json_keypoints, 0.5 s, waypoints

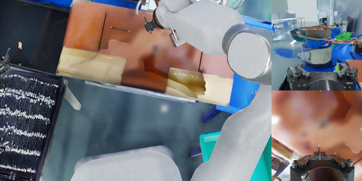R 585 -179 53, 32 13 -94, -37 93 1, 3. L 541 326 154, 93 -25 -27, -26 -96 -1, 88. Camera 85 -47 1136, 25 -4 -97, -15 -99 0
{"right": {"points": [547.0, -194.4, 166.0, 589.5, -189.4, 53.3, 581.0, -167.7, 53.5]}, "left": {"points": [429.0, 356.3, 186.1, 526.3, 274.1, 153.3, 554.7, 378.1, 153.9]}}

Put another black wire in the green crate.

{"right": {"points": [391.6, -274.3, 177.1, 416.1, -277.9, 59.2, 415.3, -257.9, 60.2]}}
